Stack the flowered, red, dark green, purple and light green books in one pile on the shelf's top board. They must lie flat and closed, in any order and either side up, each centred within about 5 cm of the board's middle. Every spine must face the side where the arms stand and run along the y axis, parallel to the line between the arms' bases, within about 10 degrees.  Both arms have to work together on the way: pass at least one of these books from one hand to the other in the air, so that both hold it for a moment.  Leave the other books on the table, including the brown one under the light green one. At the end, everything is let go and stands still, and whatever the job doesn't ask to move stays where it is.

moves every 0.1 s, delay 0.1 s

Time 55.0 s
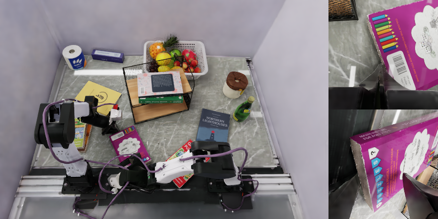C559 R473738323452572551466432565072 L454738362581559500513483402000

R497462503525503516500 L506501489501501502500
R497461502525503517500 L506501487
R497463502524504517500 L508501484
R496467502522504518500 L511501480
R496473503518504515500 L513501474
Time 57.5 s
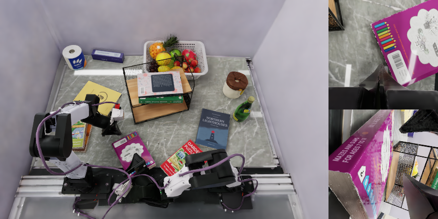C559 R474729322442538572481407533073 L456730356579561496512479403000

R498500499 L500493501504501500500
R498500499 L500494501504501500500
L501495501504501500500
L500495502504501500500
L501496502504501500500
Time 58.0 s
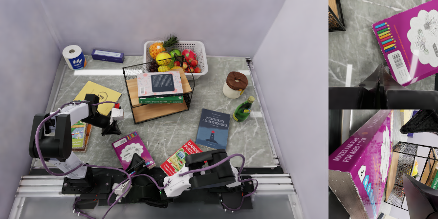C559 R474729322442537572482407533073 L456729356579561497512480403000

L500498501
hold
hold
hold
R501501499500500500460 L496498498499501500540
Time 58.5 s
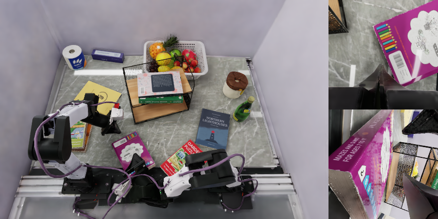C559 R473729322442538572482408533073 L456727356579561498511483402000

R502500498500500500460 L492496497499502500540
R503499498500501500460 L488493498498501500540
R504497499501501500465 L486492501498501499540
R504489498504501501470 L486492501498501499540
R506485497505500500476 L486494500497501499534
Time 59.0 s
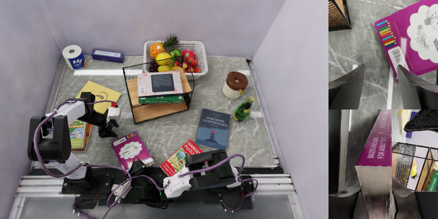C559 R473728321441536573483407532024 L453725358579561499510485402066

R510474492508495498477 L487496498496501499511
R514462489511491497477 L487496498495501500506
R526448490512484495490 L486493501498500500500
R532437492511479495490 L486491503501500501500
R536422505510481501490 L486479506512499503500
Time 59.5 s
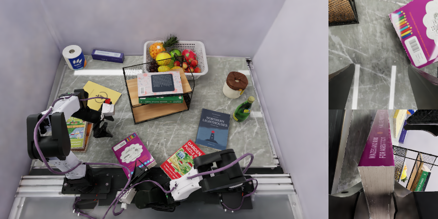C559 R477722317435535567472407522023 L448721360580560501511487401089

R535415515509483506490 L487467507523498506500
R535417526510489510490 L491449506536498509500
R537423536511494512490 L495440504545499511500
R538435541512499512490 L502443500548501511500
R538442539513501512490 L506447499548503510500
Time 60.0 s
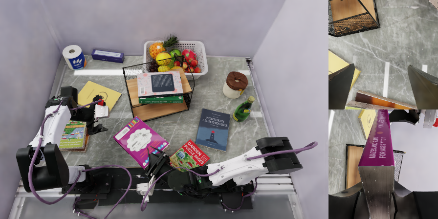C559 R490690322421520557483402511023 L445703361576560526512527405089

R535452533513501511490 L513453496547505509500
R533458529513502511490 L520455494547508508500
R526469522510502509490 L526456492548511505500
R520476517508502508490 L530456491548513503500
R512483510505501507490 L535458489547515500500
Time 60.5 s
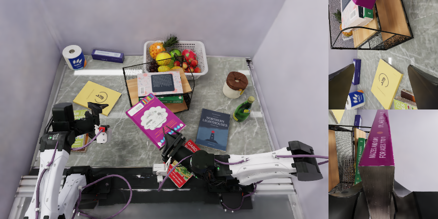C559 R503675335422504563494400499023 L452683353576540551499580439089

R508488505503500506490 L540459487545518497500
R505489502502500506490 L543463485541520494500
R505489502502500507490 L543465483538520492500
R505489502502500506490 L540471483532519491500
R505489502502500506490 L538475482528518490500
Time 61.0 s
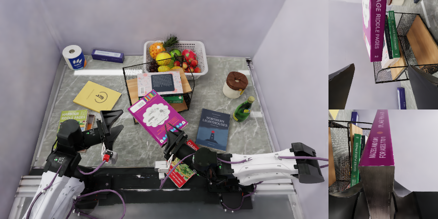C559 R504674336423503563494400498023 L469674341592513536492598485089

R505489502502500506490 L528483488519513492500
R503490502501500506490 L521492493511509494500
R502493502501501504490 L511495501506503496500
R500497501 L505497505503499498500
L502497507502498498500
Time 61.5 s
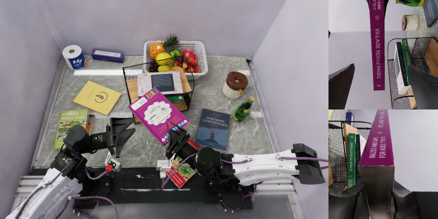C559 R506671337423498563500400496023 L479672334598503519497600502089

R499502500 L502497507502497498500
R499504500 L502497506502497498500
R499504500 L501498507501497499500
R500504500 L501499507
R500503501 L500500506
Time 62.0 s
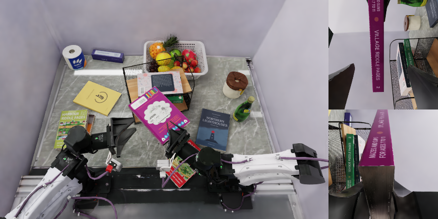C559 R506670337423497563501400496023 L479671335598501519498600504089

R501502501 L499499504
R501502501
R501502500
R500502500
R500502500
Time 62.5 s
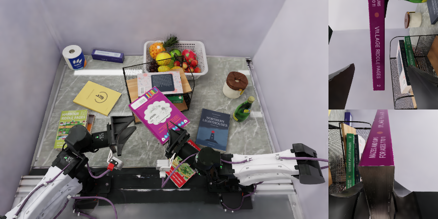C559 R506670337423497564501400496023 L479671336598501521498600504089

R500502500
hold
hold
hold
hold
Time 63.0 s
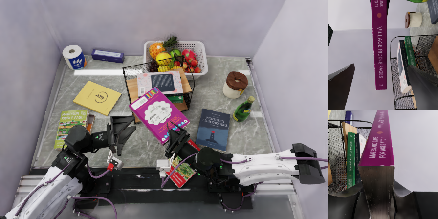C559 R506671337423498564499400496023 L479671336598501521498600505089

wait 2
L512495508502498498493
L524488516505495496493
L536490518504497497486
L539492518503498498486
L528488515504498497486
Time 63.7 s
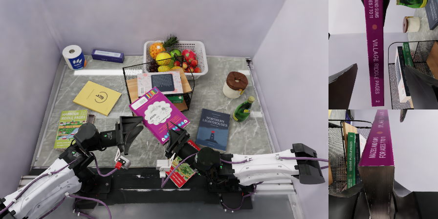C559 R506671337423498564499400496023 L486672337598502518497600503080

L521480510505499496486
L511476505506499495486
R499498499 L506479501505500496486
R499498499 L503482500504500496486
R499498500 L502484500504500497486
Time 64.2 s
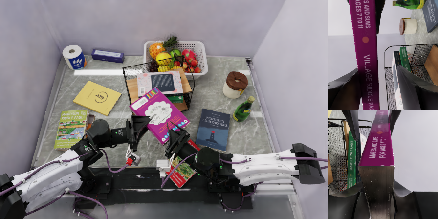C559 R506672337423499564498400496023 L494675340598505519495600501051

R499498500 L502486500503500497486
R500498500 L502489500502500498486
R500497500 L502491500502500499486
R500497500 L502493500501500499486
R500496500 L501494500501500500486
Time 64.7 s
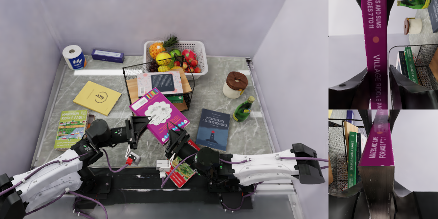C559 R506672337423499564498400496023 L494672340598502519497600503027

R500496500 L501497500500500500486
R500497500 L501498500500500500486
L501499500500500500493
L501500500500500500493
L501500500500500500493
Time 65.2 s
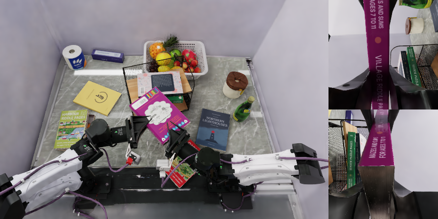C559 R506671337423498564499400496023 L494671341598502519498600504024

hold
R502501500500501499540 L500500500500500500477
R504503501500502498540
R514506496500504497540
R522514490500505493528 L499492499503500498490
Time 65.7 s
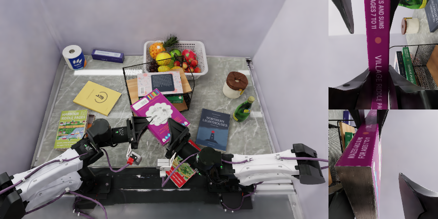C559 R506670337424496564502400496062 L495674341598505519495600501023

R534519477499505493524 L498491500503500497490
R543525469497505492516 L497491502503499497490
R534537462492496490500 L496492508501495498490
R523544460488489489500 L495494513500492499490
R509557464479483486500 L496496530495483501490
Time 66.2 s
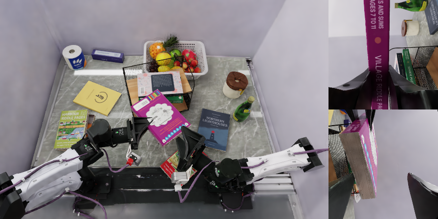C559 R517666324419490558513401502088 L495673340598505518495600501023

R499570465473478482500 L498494543490476502490
R499580474466484477500 L501489561486466502490
R504580479460488477500 L502484571485459503490
R511583487455499474500 L502480573488455502490
R518587495453508471500 L500478573490453502490
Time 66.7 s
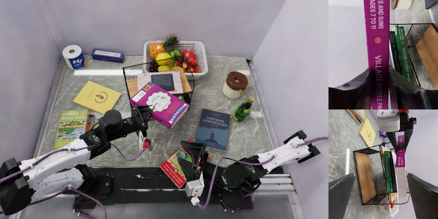C559 R517679312408511536505409541088 L497675358587518546489598483023

R526587503452519470500 L497478567495455500490
R531587505451525469500 L496477562498457499490
R537582504452531470500 L498481552501464497490
R541575503453536472500 L502485544503471496490
R545567497455539474500 L503496532504481495490
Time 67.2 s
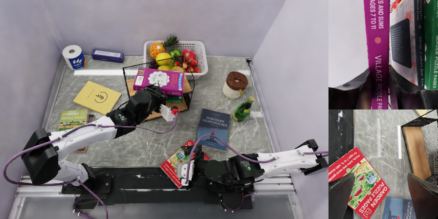C559 R521700315422551537504445584088 L501671382555527579494595471023

R548562493457541475500 L504503524504489495490
R552554489459542476500 L502506515504494494490
R554548487461543476500 L500504512505496494490
R554540484465543476500 L499501508505497494490
R553535481467541476500 L496502506504497495490
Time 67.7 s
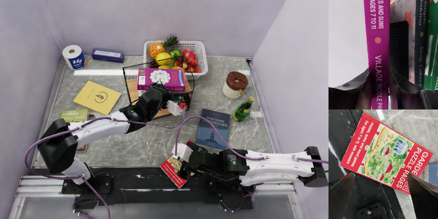C559 R529716315447578534535484592088 L503677388546529584495595469023

R550529479472536477500 L496501505503497496490
R548524480476532478500 L495500504503497497490
R543517484483524481500 L495500504502497497490
R538513489488517482500 L495500504502497497490
R533510492493510484500 L495499504502497497490
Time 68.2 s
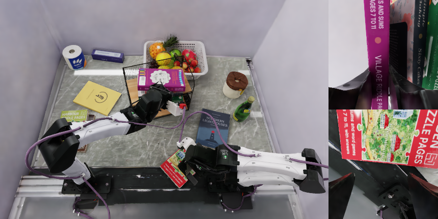C559 R537724311468592522569506572088 L504678389546528584497596470023

R531509493495506484500 L495499504502497498490
R530509493496504485500 L496499504502498498490
R530508494497503485500 L496499504502498498490
R529508495497503485500 L497499504502498498490
R528507495497502486500 L498498503
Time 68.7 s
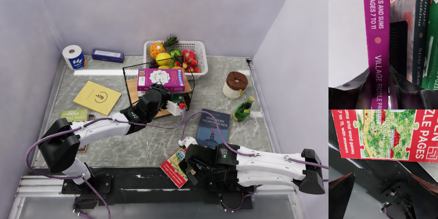C559 R539724310472594520573507568088 L503679389546526585498596471023

R525506496498502488500 L499498502
R520504497499501491500 L500497500
R516502498500501493500 L501497500
R511502499500500495500
R507501501501500497500
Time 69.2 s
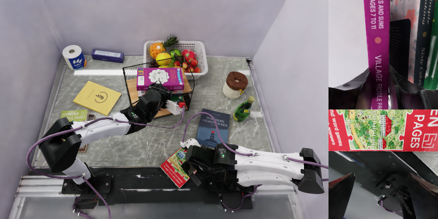C559 R544726308481596518575502566088 L502678390544525586500596472023

R503500501
hold
hold
hold
hold
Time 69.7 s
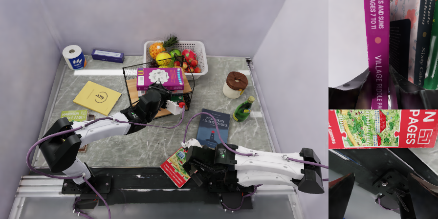C559 R546726309484597519575500566088 L502678390544525586500596472023

R495510501500500502500 L501506496488501499535
R490519503501500505500 L501514493477501499535
R492527503501500504500 L500513492470501499533
R496532502 L497515490467501501500
R496529502 L495519484470501503500
R494525503500499502500 L495524480474501505500
